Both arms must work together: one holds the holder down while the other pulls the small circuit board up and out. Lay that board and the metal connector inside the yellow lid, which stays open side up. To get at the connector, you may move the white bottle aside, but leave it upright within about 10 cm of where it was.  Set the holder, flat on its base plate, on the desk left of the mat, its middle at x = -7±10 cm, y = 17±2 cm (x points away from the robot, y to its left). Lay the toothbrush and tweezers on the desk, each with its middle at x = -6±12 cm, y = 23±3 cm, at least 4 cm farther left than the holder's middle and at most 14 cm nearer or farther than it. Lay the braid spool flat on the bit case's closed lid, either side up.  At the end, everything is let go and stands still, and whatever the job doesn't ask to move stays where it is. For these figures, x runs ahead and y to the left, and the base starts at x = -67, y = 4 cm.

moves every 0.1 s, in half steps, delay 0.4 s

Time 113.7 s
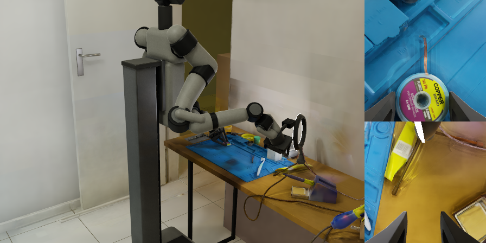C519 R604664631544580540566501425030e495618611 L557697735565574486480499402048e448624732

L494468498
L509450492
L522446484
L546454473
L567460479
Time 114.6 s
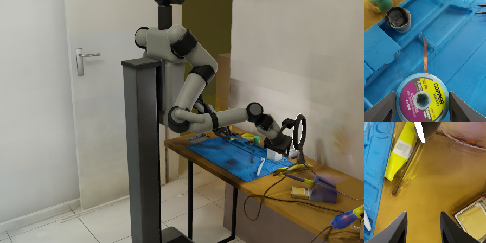C519 R604664631544580540566501425030e495618611 L563686730565575484478498402048e450624733

L573478483
L575482485
L571484487
L574484489
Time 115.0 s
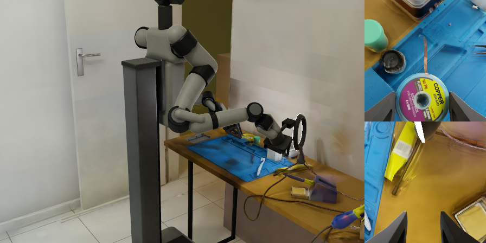C519 R604664631544580540566501425030e495618611 L576683726565575484478498402048e463625730

L576490490
L576490493
L581488497
L577490502
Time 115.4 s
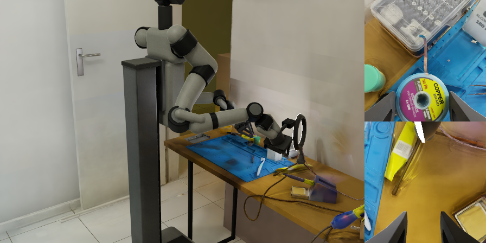C519 R604664631544580540566501425030e495618611 L589680722565575484478498402048e476623728

L568488500
L551488499
L540498503
L532508504501496498490
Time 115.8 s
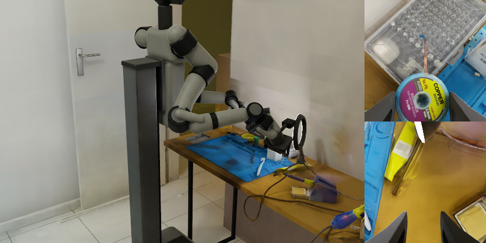C519 R604664631544580540566501425030e495618611 L603681719564575484478498403048e490618725

L526510502501496498504
L523504500
L520500503
L514498505
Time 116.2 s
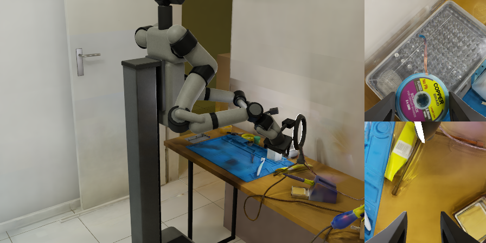C519 R604664631544580540566501425030e495618611 L611680718565575484478499403048e500612724

L509502505
L505508504
L501514506
L504510505
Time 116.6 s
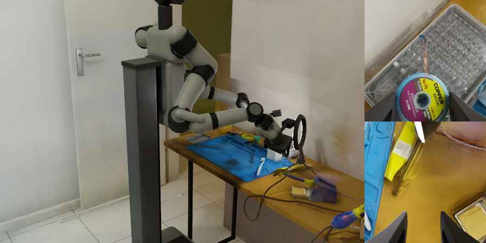C519 R604664631544580540566501425030e495618611 L615683718565575485478499402048e507608722

L505502506498498499518e514486505
L504498505500498500518
L502498504500498500512
hold
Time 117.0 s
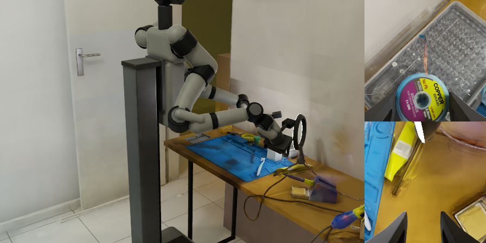C519 R604664631544580540566501425030e495618611 L616685718565574485478499402048e509606722

hold
hold
hold
hold
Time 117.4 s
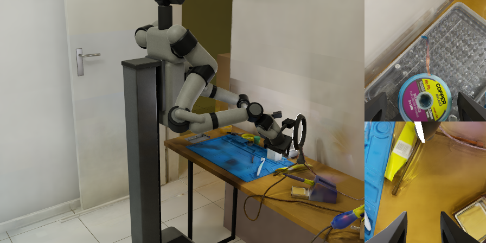C519 R604664631544580540566501425030e495618611 L616685719565575485478500402064e510604723

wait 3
L500482500
L500462500
L484460498507510501500
L464472495510520503500
L441502482512530507500
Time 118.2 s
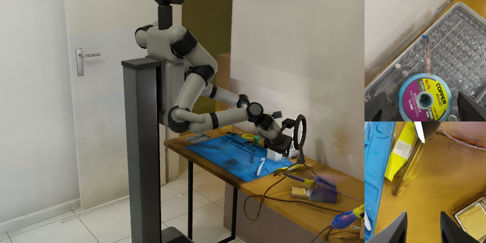C519 R604664631544580540566501425030e495618611 L616684719565574485479499402064e510605723

L435518483514536508500
L436520481514538508500
L441512485515538507500
L446508481516538505500
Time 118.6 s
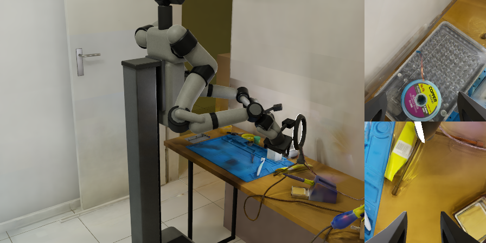C519 R604664631544580540566501425030e495618611 L615675717565574483470503405064e503609727

L447512477516538505500
L453514476516538505500
L458510473518538503500
L466508469518538503495
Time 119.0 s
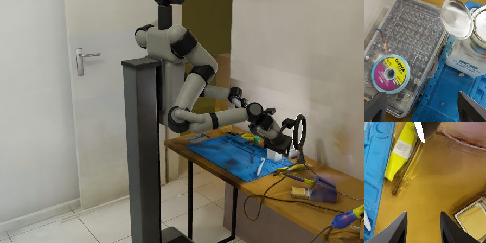C519 R604664631544580540566501425030e495618611 L605677712558578474450509414064e495611734

L471508462518540503495
L477512462518540503493
L481514460518538503500
L487512452516538502492
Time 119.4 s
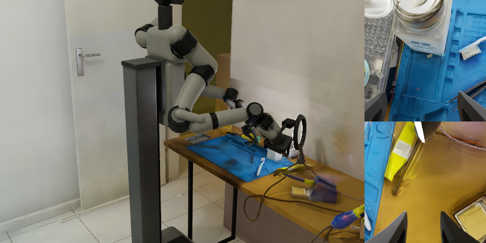C519 R604664631544580540566501425030e495618611 L595680705547583468427516434063e493609740

L494510445516540502494
L496512446515540504491
L499512446515538504495
L498510443516538502492
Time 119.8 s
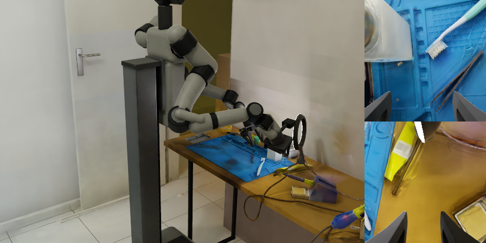C519 R604664631544580540566501425030e495618611 L590682697536587467412520457054e496605741

L498510440516540502495
L498508443515538504491
L499508452515534504495
L499506462512526501500
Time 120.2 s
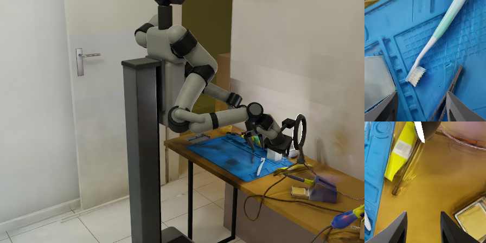C519 R604664631544580540566501425030e495618611 L589685687526591467404521483043e503601736

L497504468509520502495
L492508474508518503495
L493508477506516502500
L496506479506514502500
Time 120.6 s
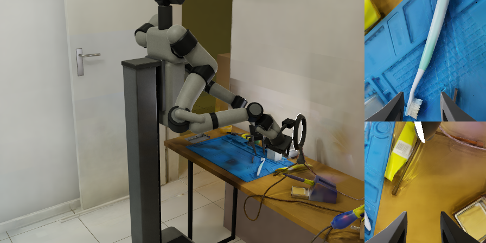C519 R604664631544580540566501425030e495618611 L589687679517594470402520506033e510598728

L496506482506512502500
L497504488504508501500
L497502488504508501500
L496506489504510501500
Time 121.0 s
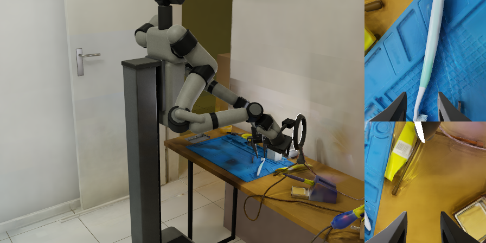C519 R604664631544580540566501425030e495618611 L589688673513595473404519519028e513595722

L495506486504510501500e501506486
L497502490504506501500e498510493
L494502495
hold
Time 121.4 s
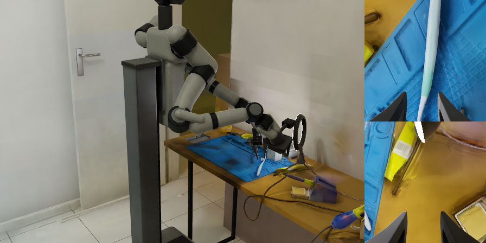C519 R604664631544580540566501425030e495618611 L589689670511596475405518525028e515594719

hold
L496504505
L496504505
L498504503
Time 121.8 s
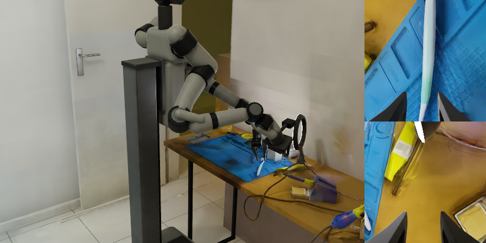C519 R604664631544580540566501425030e495618611 L589689668510596475406517529028e515595717

hold
hold
hold
hold
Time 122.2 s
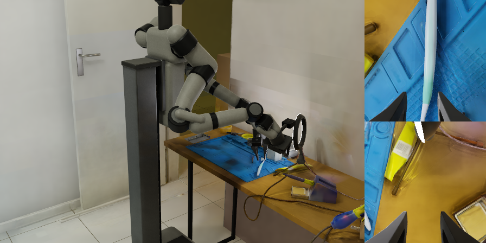C519 R604664631544580540566501425030e495618611 L589689668510596476406517529028e515595717

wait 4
L501510498497502500500
L500520497497506500500
L502512491
L506502482e497514490
L511502483e491524493
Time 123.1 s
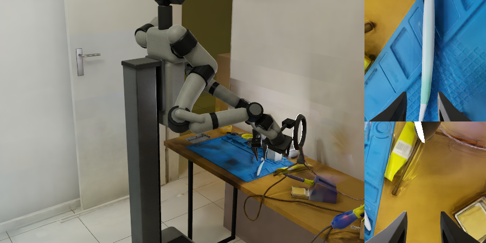C519 R604664631544580540566501425030e495618611 L589690669509597476406516530028e515595717

L503510487
L493514489
L500508490e486528492
L507504488e483532489
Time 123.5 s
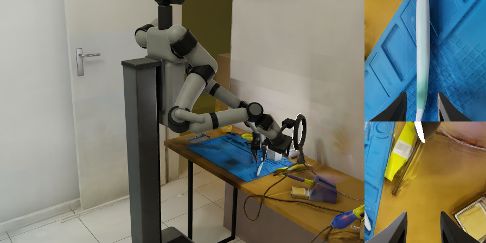C519 R604664631544580540566501425030e495618611 L589693669509597476407517532028e516595714

L502506491
L493508492498502503479
L501498496497502500479
L505494494498502499490e494508498
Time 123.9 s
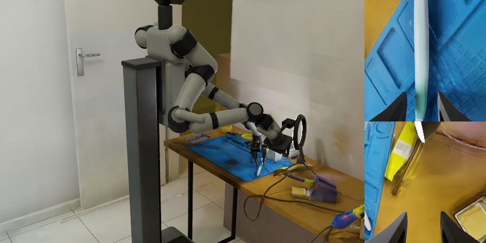C519 R604664631544580540566501425030e495618611 L589695669509597476407517532028e515599712

L504496495e491510498
hold
hold
hold
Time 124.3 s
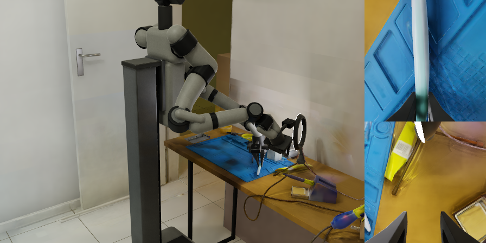C519 R604664631544580540566501425030e495618611 L588697668508597475407516532010e513601711

hold
hold
hold
hold
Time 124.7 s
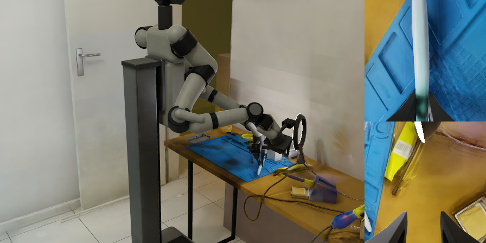C519 R604664631544580540566501425030e495618611 L589696668509597475407517533010e513602711

hold
hold
L497482498
L494464495
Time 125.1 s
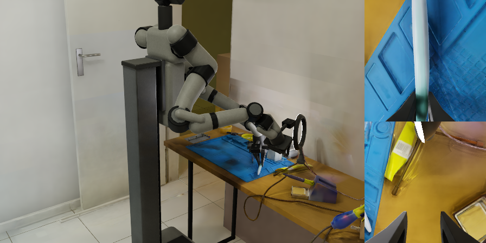C519 R604664631544580540566501425030e495618611 L589696668509596475407517533010e512602711

L479450517503502500490
L465446539504502501490
L441478553505508504504
L439506566506508505500
L439516572506510505500
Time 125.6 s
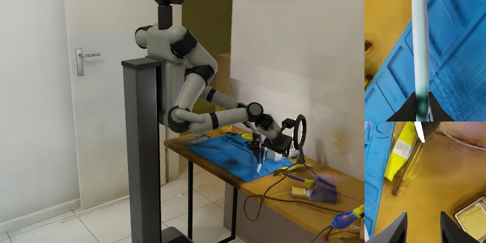C519 R603664631544580540566501425030e495618611 L588690665508596473407518533010e509604715

L462508539503508502490
L466504534503506502490
L457500540502510501504
L446502557503512502500
